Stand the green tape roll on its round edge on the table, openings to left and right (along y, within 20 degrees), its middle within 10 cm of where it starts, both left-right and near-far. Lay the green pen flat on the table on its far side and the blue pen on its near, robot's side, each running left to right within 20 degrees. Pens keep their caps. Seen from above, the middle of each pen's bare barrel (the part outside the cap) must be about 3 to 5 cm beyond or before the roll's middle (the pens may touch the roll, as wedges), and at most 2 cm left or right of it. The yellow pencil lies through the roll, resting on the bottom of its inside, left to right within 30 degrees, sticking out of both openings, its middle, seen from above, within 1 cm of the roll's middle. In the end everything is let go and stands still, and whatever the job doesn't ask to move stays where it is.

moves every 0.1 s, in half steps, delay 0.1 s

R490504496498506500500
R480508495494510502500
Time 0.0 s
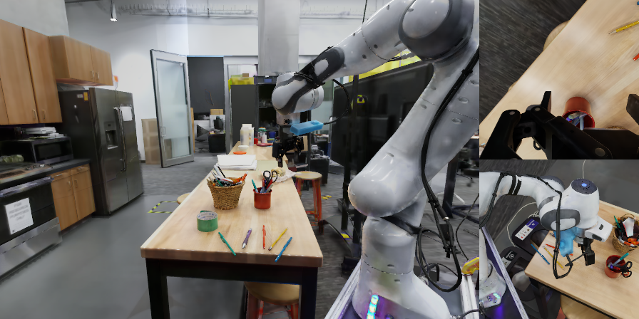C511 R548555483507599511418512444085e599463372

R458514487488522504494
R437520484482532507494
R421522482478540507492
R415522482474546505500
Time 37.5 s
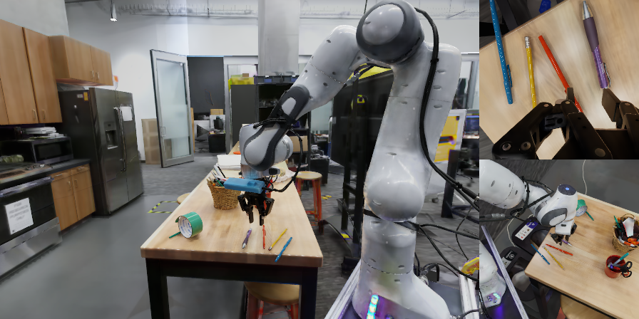C511 R514599449505600498417505556036e583462390

R591494457504492510500
R571494464504492510500
R567494464504492510500
R561494466504492510500
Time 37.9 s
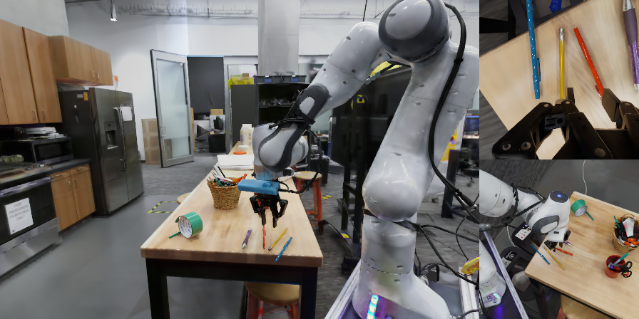C511 R526599445505600498416505555036e593462384

R559496468504492510500
R555496470502494510500
R547496473502494510500
R535496477502494508500
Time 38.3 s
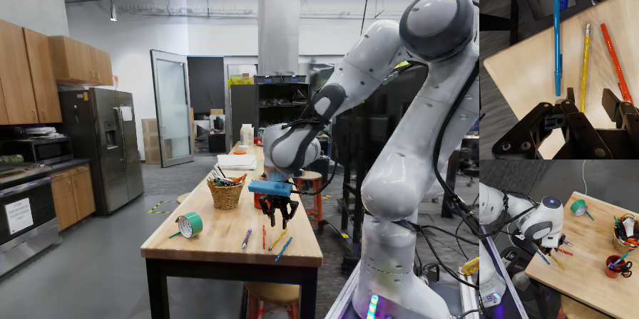C511 R534599442504600498416504553036e600463379

R529496479502494508500
R527496481502494506500
R528496483502494506500
R530496483502496506500
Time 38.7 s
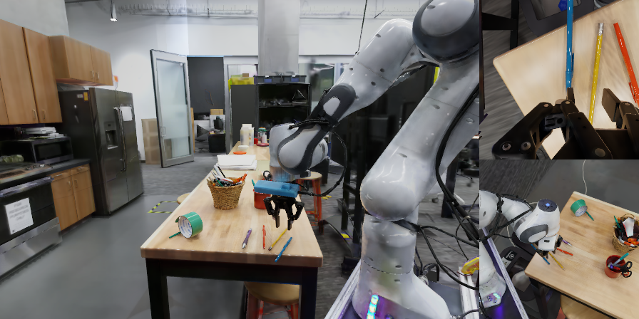C511 R537599440503600499415503553036e604464375

R530496483502496506500
R528498483502496506500
R522498483500494506500
R516498486500496506500
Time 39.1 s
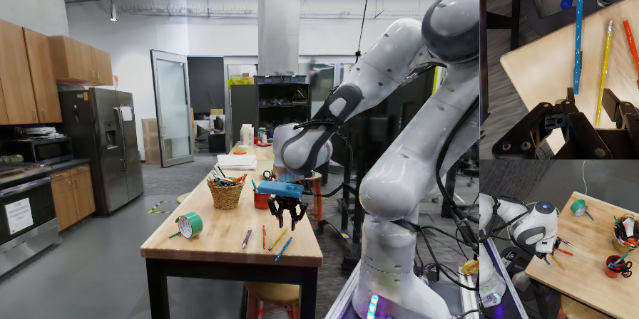C511 R539599439503600499415503553036e606465373

R512498490500496506500
R510498490502496504500
R510498492502496504500
R510498492500496504500
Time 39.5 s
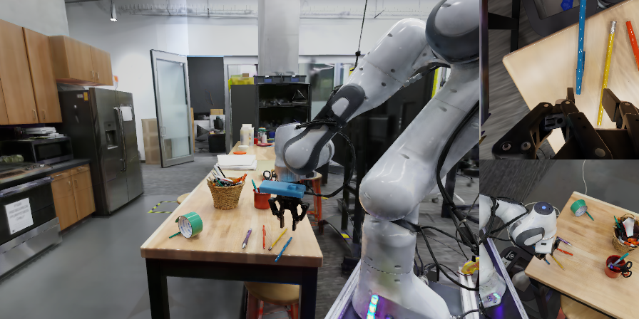C511 R540599439502600499415502552036e608465372

R508498492
R504498494
R502498496
hold
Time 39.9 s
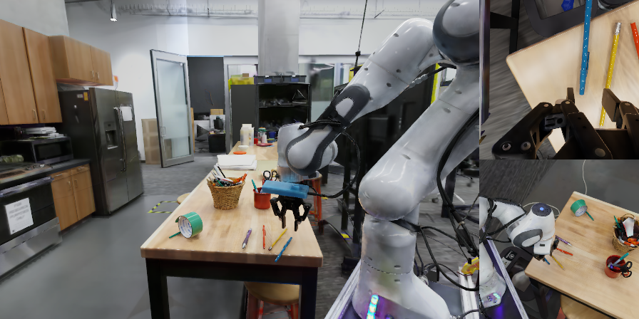C511 R541599438501600500414501551036e610466370

hold
hold
hold
hold
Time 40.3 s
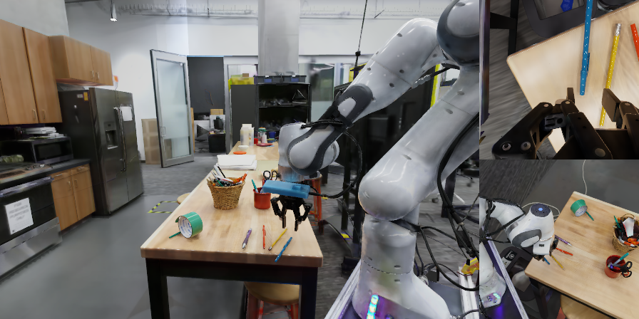C511 R541599438501600500414501551036e611467369

hold
hold
hold
hold
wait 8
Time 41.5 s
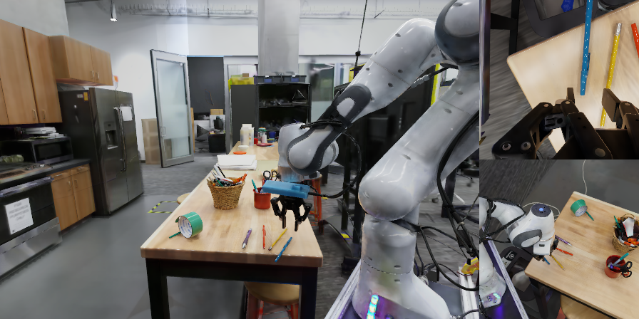C511 R541599438501600499414501551036e610466370

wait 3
R498516496
R498530492502498500500
R496540492
R494546492e547506603
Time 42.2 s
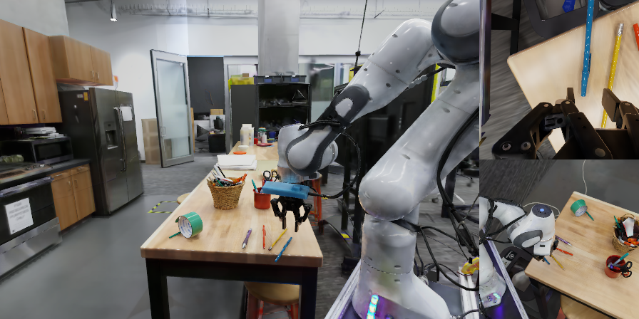C511 R541600438502600499414502551036e610466372

R494544492e547510599
R490536490e534510579
R486526490502502506500
R484522494504500506500
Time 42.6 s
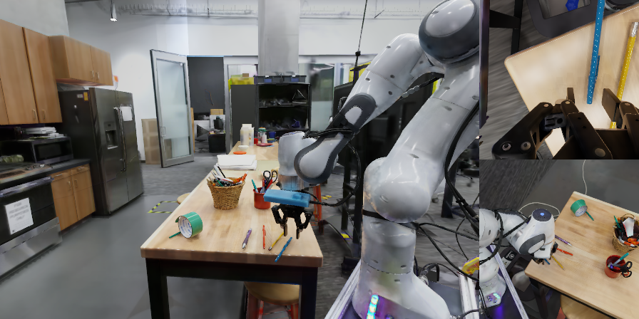C511 R542606437502600498413503550036e614466384

R486522496504500504500
R488520496
R488518496
R488516498504502504500
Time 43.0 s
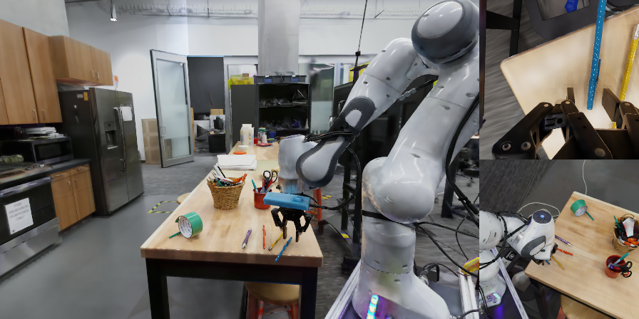C511 R542608437502600498413503549036e613466388

R488512498506502504500
R490508498506502504500
R488504496
R486502496e498500504
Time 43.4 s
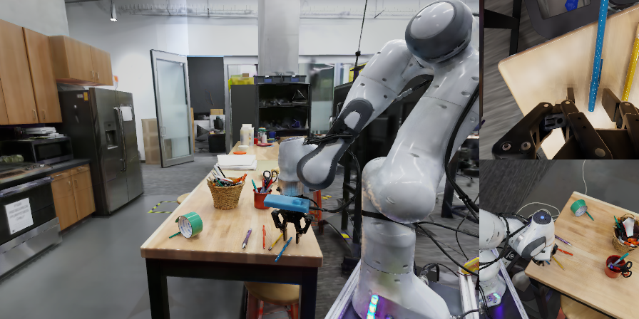C511 R542610437502600498413503550036e612466389

R486500496e498500500
R486500496
R490502494
R492502492
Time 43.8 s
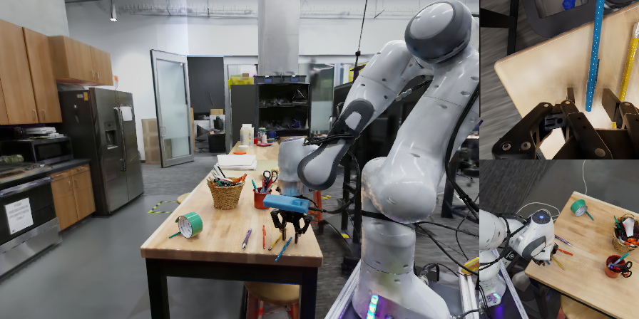C511 R541610438501600500413501550036e612466390

R496502492e496498498
R500502494e496498494
hold
hold
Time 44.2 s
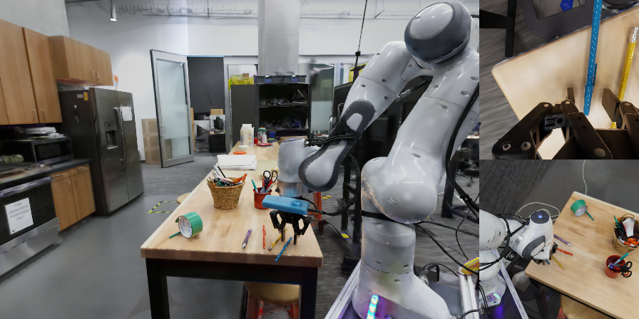C511 R540610437500600500413500550036e612466390

hold
hold
hold
R500498500500500500464
R500498500500500500464
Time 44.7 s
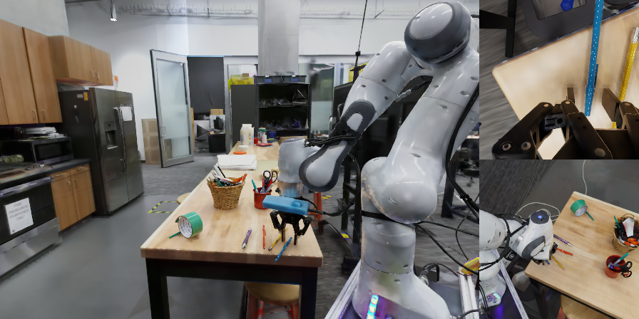C511 R540610437500600500413500550033e612466390

R500498500500500500467
R500498500500500500476
R500498500500500500485
R500498500500500500490
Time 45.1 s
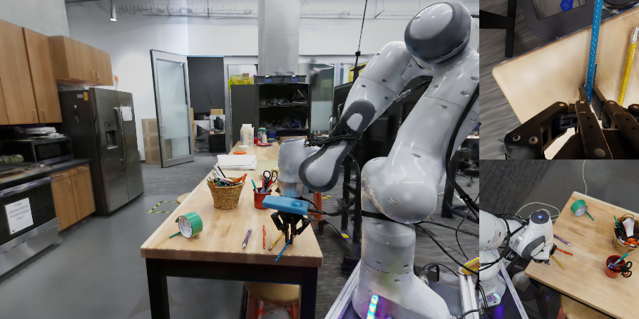C511 R540610437500600500413500550010e612466390

R500498500500500500490
R500498500500500500490
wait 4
R502484500
R502468500
R484450504
R466438511500502500491
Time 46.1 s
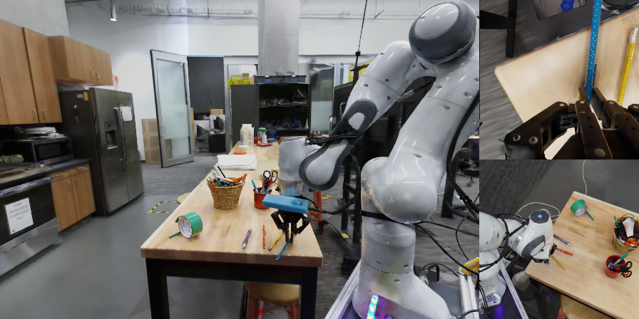C511 R540608436500600500413500550010e615467390

R438448518
R417464520498506500491
R403482523498508496491
R427496520498506492491
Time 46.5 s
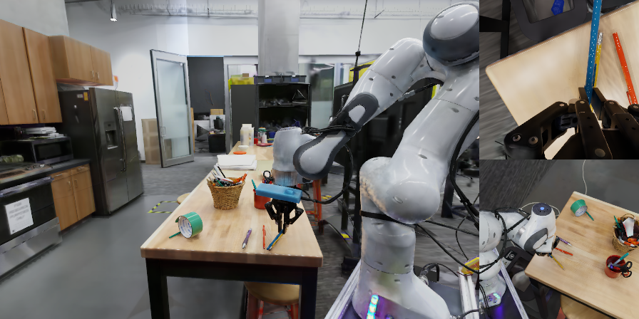C511 R533601438497600501414497551010e618468390

R425506526500506490491
R419510532500506492491
R405508537500508494491
R419510532502506494491
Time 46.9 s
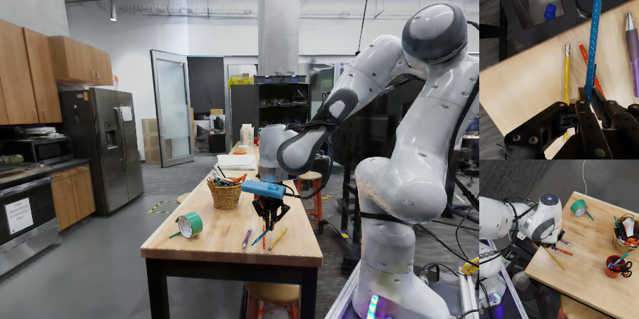C511 R522599440498600499416499554010e608466396

R415512537502506494491
R411514537502506496491
R399512541502506496491
R417514536
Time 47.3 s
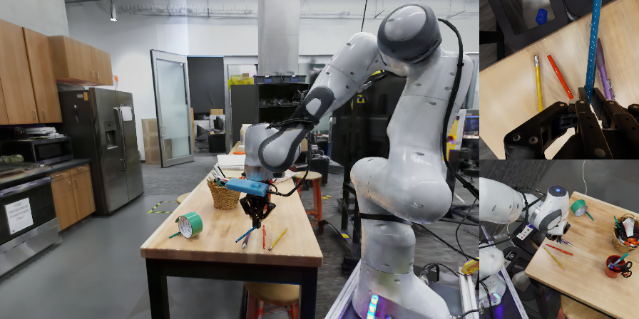C511 R510599443499600498418500558010e594464399

R413514539504502496491
R407514539504502496491
R397512541504502498491
R415512537
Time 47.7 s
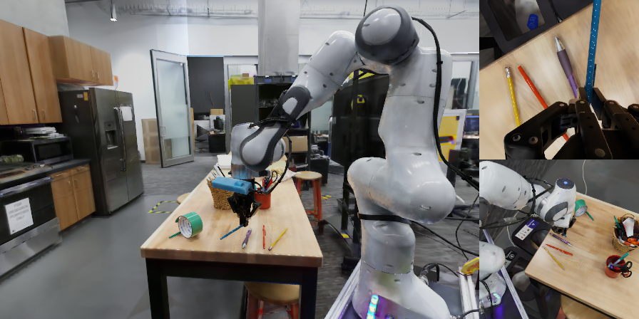C511 R499598447498600498420500561010e581464399

R417514534506500496491
R423516532504500496491
R425514528
R431514524502500496491
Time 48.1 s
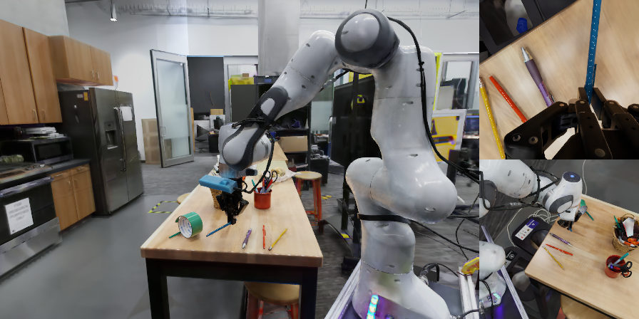C511 R489598451498600499422499563010e570465397

R440514518502498494491
R452514509502498494491
R456514505
R460514503
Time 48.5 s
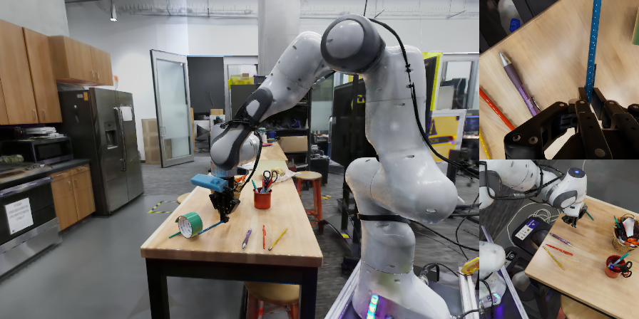C511 R483598454499600500423499564010e563466395

R462512501
R462512501
R462514499498496498491
R464514499
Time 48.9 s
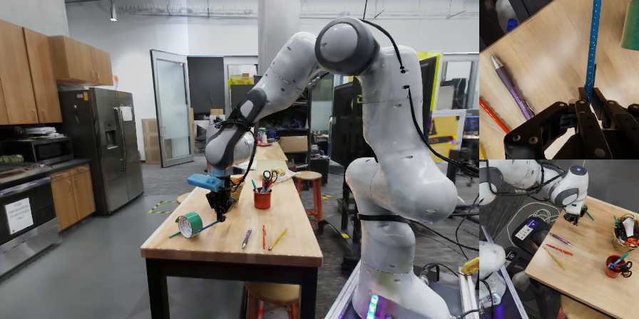C511 R480598455499600500423499564010e560467395

R470516499
R476516499
R480516497
R482514495
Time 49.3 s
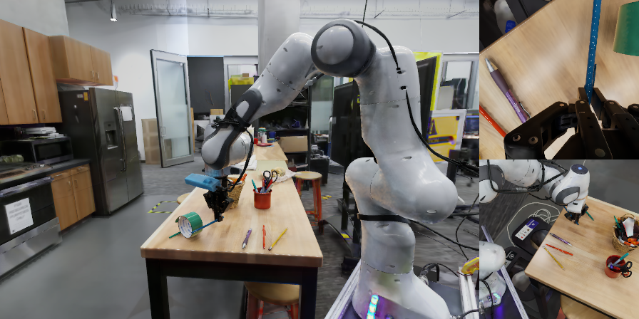C511 R479598455499600500423499564010e557468394

R482514495
R486512496
R490510500
R496506502
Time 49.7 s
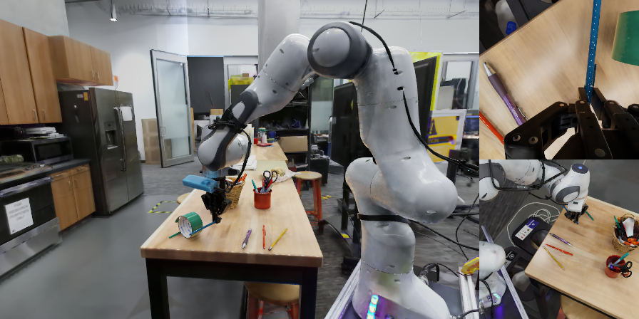C511 R477599454500600500422500563010e555469394

hold
hold
R502496500
R502496498
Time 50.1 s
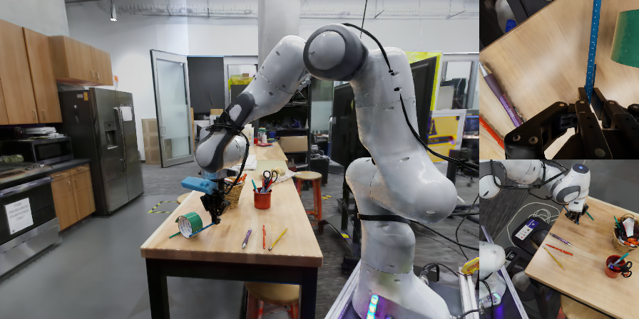C511 R476600455500600500422500562010e553470393

R502496496
R502496496
R502496496
R502496496
R502496496
R502496496
R502498496
R502498496
R502500496
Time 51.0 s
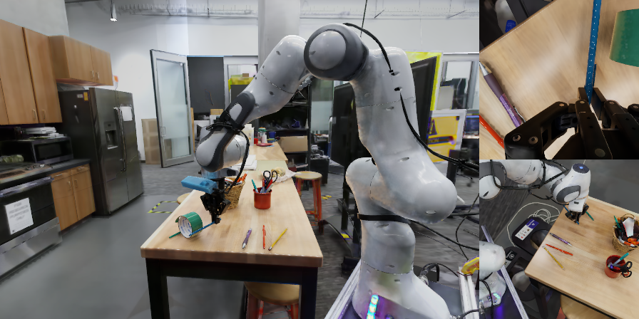C511 R476600455500600500422500563010e554469393

R502502498
R502502498
hold
hold
hold
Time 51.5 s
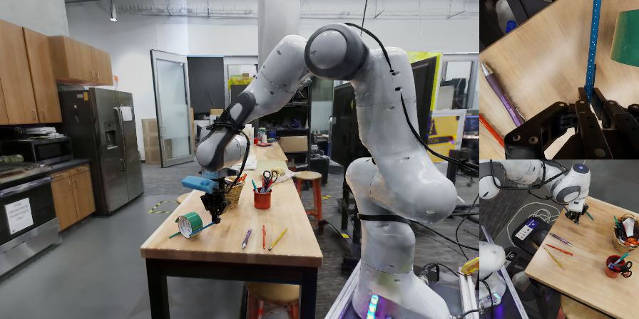C511 R477600454500600499422501563010e554469394

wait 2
R498512502
R496526504502502500491
R492540508
R488550514
R487554522
R489546524
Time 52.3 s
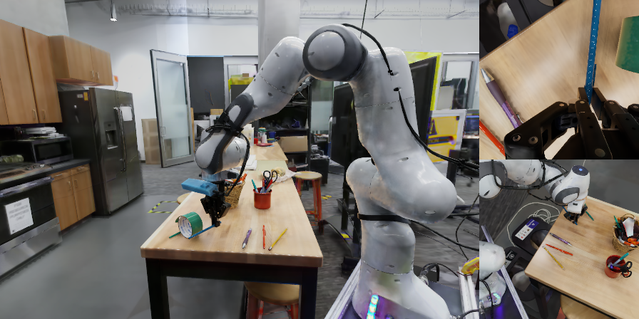C511 R476603453499600497423501563010e553470393

R485540528506500498491
R479530531
R475526533
R475524533
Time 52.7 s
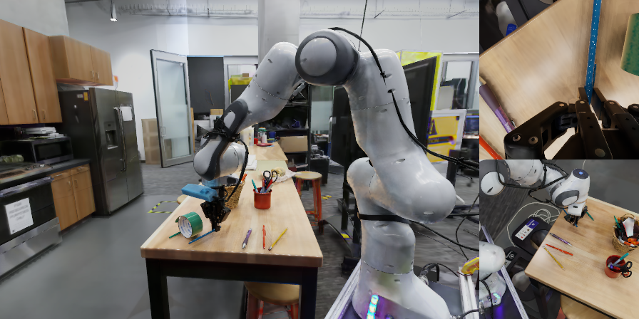C511 R476607454500600498423501563010e548472393

R475522533
R473520533
R475518533
R479518529
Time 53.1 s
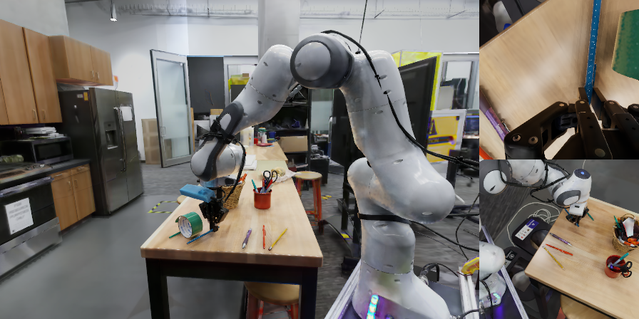C511 R474608455500600498423501563010e546473393

R485516524
R487516520
R489514518
R489514518
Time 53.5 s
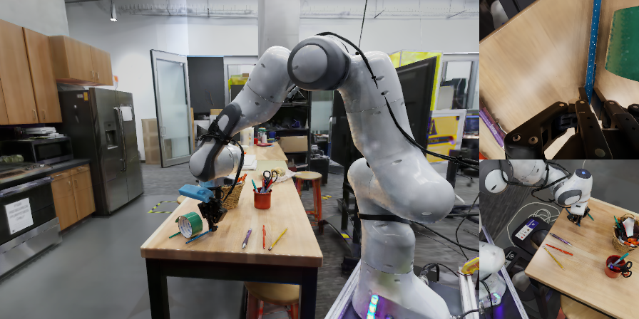C511 R473608456500600499423500563010e544474394

R490514516
R494512512
R496506506
hold
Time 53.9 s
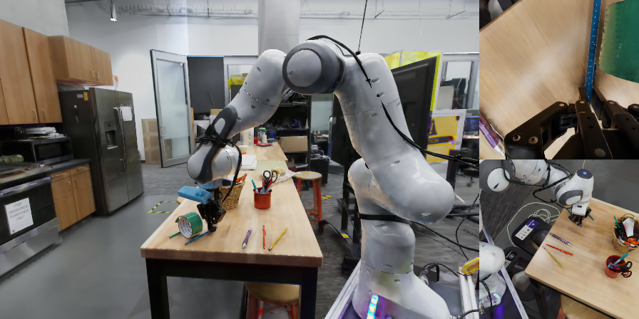C511 R472610458501600500423501563010e542476394

hold
hold
hold
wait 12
R502498498500500500515
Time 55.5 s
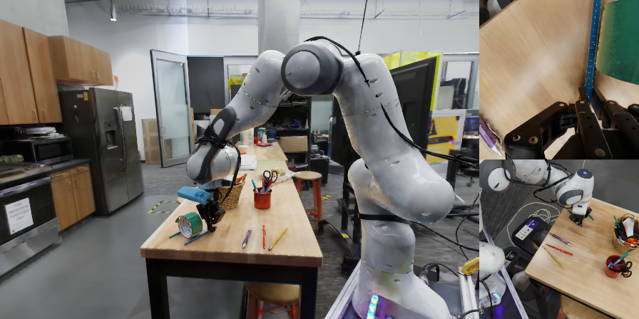C511 R471610459501600500423500563010e542476394

R502500500500500500515
R502500500500500500515
R502500500500500500507
hold
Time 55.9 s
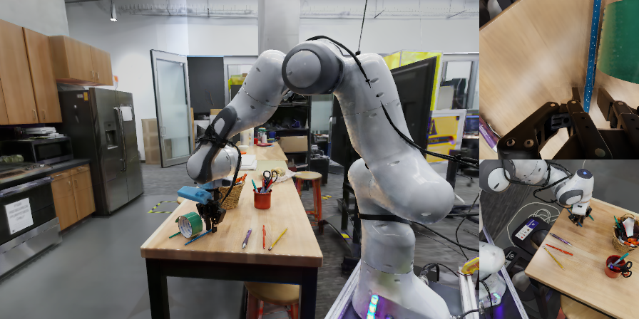C511 R472610458500600500423500563025e543476394

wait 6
R500482504
R502466506
R532440505500498500500
R564420502500496498500
R592430491498496498507
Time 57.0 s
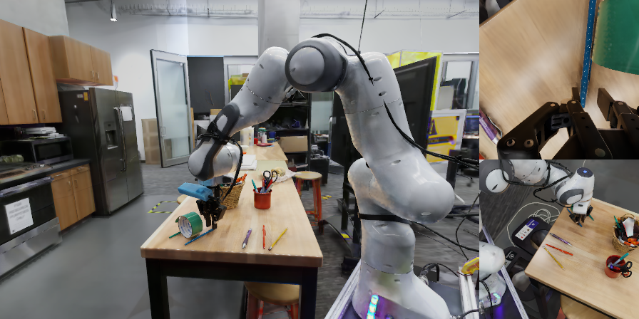C511 R473606460499600501422499562025e546474394

R605446479496496498507
R611464473494496498505
R583480472494498498500
R579488476496498500500
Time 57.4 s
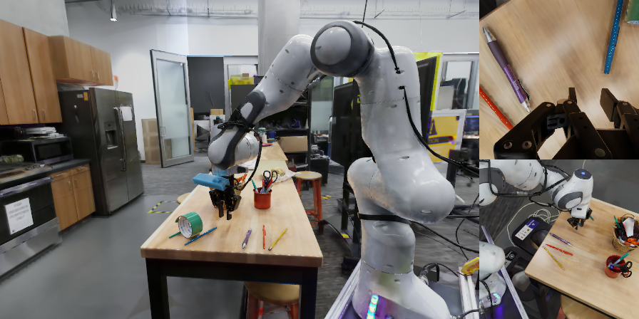C511 R488598460500600501420500559032e562467396

R579494482
R592498487500498500500
R572496492
R574496494500498502507
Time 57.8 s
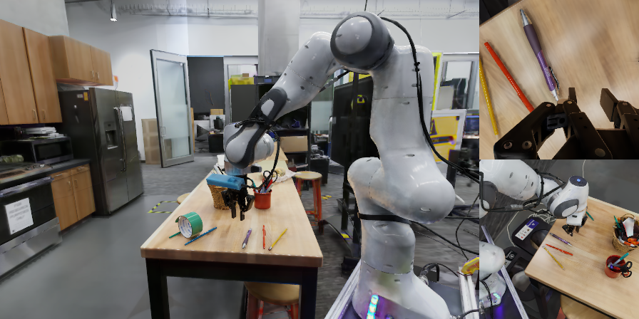C511 R500598458501600500418501557032e574464398

R578496496500498502507
R590498497500498502505
R572498500
R574496498
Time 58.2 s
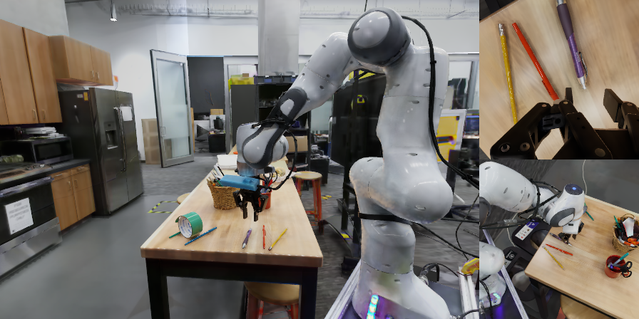C511 R510599457502600500417502555039e584463399

R580496498500500502500
R592498499
R572498500502500502500
R576498500500500502506
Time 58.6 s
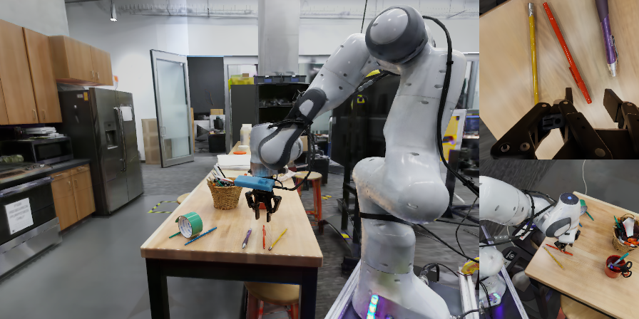C511 R523600457501600500416501554039e596464398

R580500500500498502506
R588502501
R574502502
R560512502
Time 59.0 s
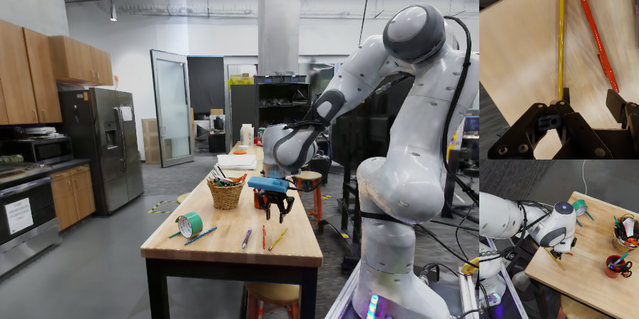C511 R533600456500600500415500553045e605465396

R546522503
R540530507500498500500
R534532511
R528532515
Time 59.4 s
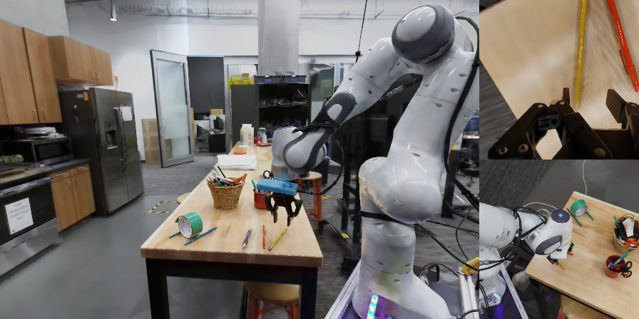C511 R537603454499600499415499552045e608465395

R523530517
R521530521504500494500
R519528521504500492500
R517528522504500492500
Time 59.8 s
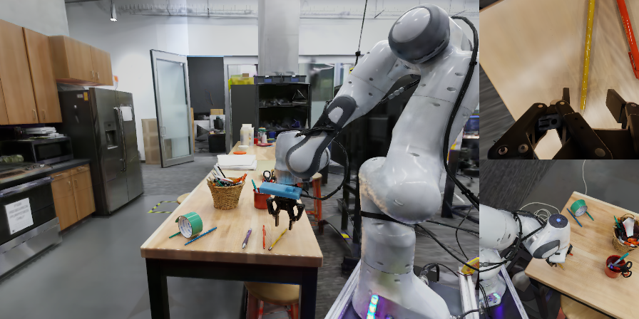C511 R539606453497600499415498552045e607465395

R517526524502500494500
R515524522502500494500
R513520522502500494500
R511516520502500494500
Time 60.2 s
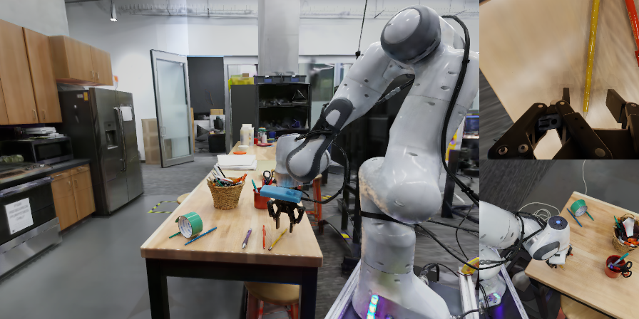C511 R539609454498600500414498552045e604465396

R511512520502500494500
R511510520
R511510520
R511508520
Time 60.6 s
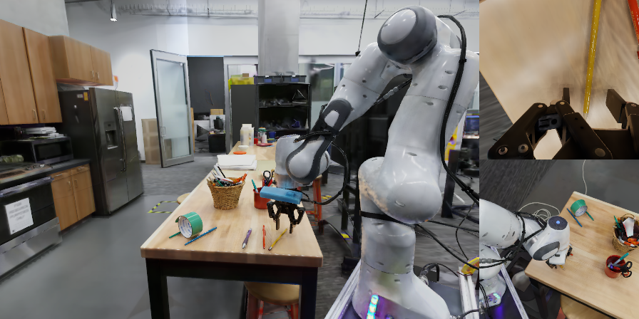C511 R539609454498600500414498552045e602464397

R509506520
R507504518
R502502512
R500500506
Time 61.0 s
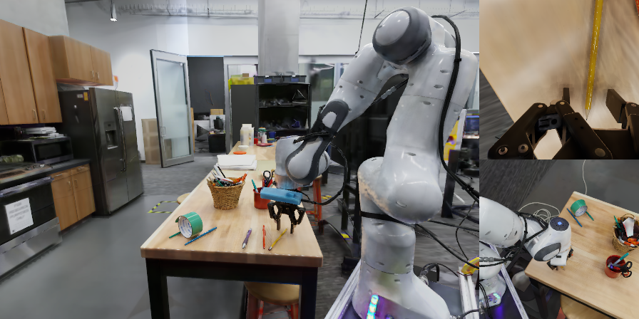C511 R541610456500600500414500552045e601464398

hold
hold
hold
hold
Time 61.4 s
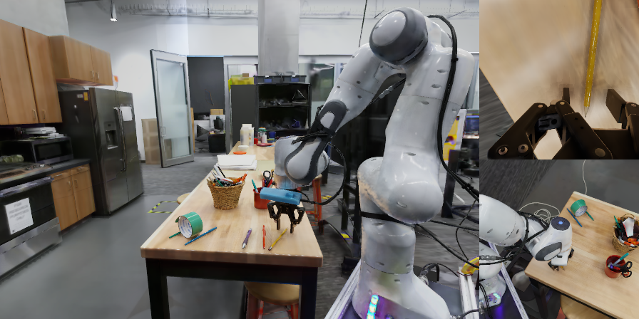C511 R541610457501600501414500552045e599464398

hold
hold
hold
hold
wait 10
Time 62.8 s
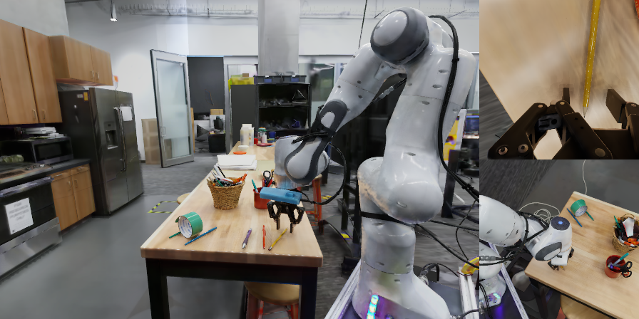C511 R540610456500600500414500551045e600464398

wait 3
R502500502500502500460
R502500502500502500460
R502500502500502500460
R502500500500500500467
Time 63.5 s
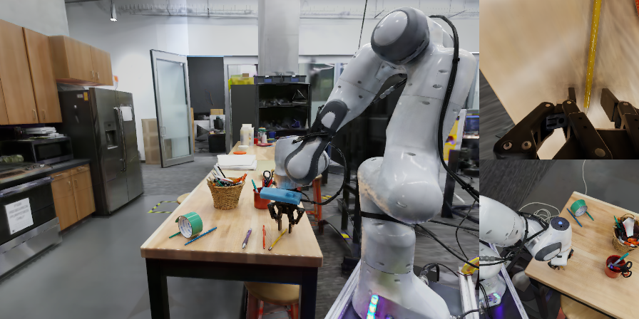C511 R541610456500600500415500552024e600464398

R500500500500500500476
R500500500500500500485
R500500500500500500494
R500500500500500500494
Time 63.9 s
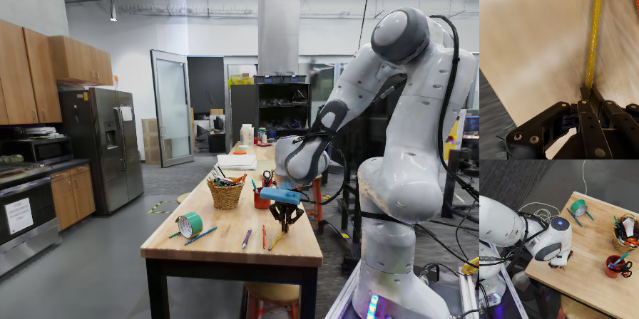C511 R541610456500600500415500552006e601464398

R500500500500500500494
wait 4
R500484500
R500466500
R484450506500504500494
R468440517500510500494
R445450532500516500494
R427468538500524498494
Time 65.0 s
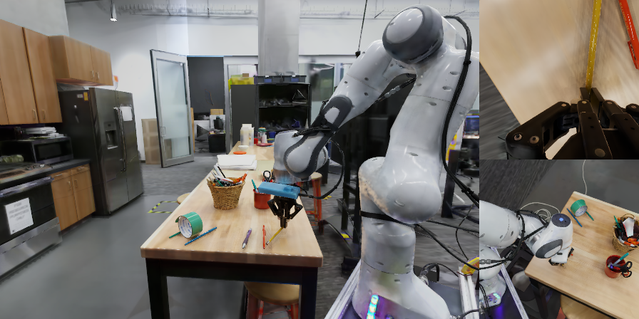C511 R538603457499600500417499556006e604465396

R423486536500524496494
R417498540500524492494
R413508549500526490494
R418512552502524490494
